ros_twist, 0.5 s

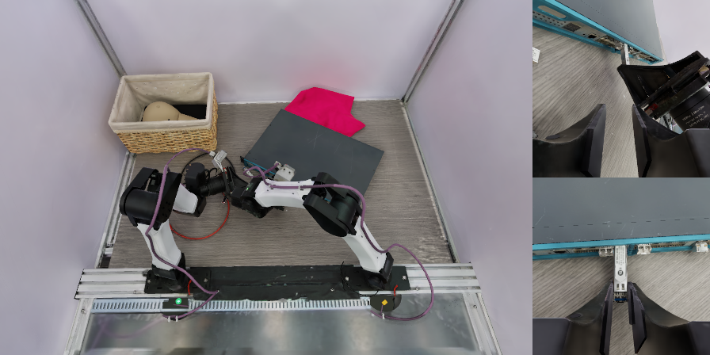R 289 -37 39, 70 -51 -50, -58 -82 3, 13. L 298 80 67, 37 -91 -18, -38 -33 87, 26. Camera -174 6 951, 50 2 -87, -1 -100 -3

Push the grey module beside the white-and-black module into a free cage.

right_twist: {linear: {x: 0.001, y: -0.008, z: -0.001}, angular: {x: 0.00, y: 0.01, z: -0.03}}
right_gripper: {position: 0.000}
left_twist: {linear: {x: 0.000, y: 0.000, z: 0.000}, angular: {x: 0.00, y: 0.00, z: 0.00}}
left_gripper: {position: 0.026}
